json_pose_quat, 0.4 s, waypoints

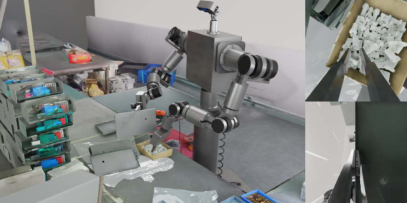R 441 -43 235, 53 85 3, -3 5 -100, 2. L 387 101 49, 26 -32 -91, -77 -64 0, 15. Camera 951 1612 924, -32 -88 -34, -94 35 0
{"right": {"position": [0.441, -0.043, 0.235], "rotation": [0.694, -0.664, 0.211, -0.180], "gripper": 0.002}, "left": {"position": [0.387, 0.101, 0.049], "rotation": [0.089, 0.884, -0.417, 0.191], "gripper": 0.015}}

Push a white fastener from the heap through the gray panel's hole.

{"right": {"position": [0.441, -0.043, 0.238], "rotation": [0.696, -0.663, 0.210, -0.181], "gripper": 0.000}, "left": {"position": [0.387, 0.102, 0.060], "gripper": 0.000}}
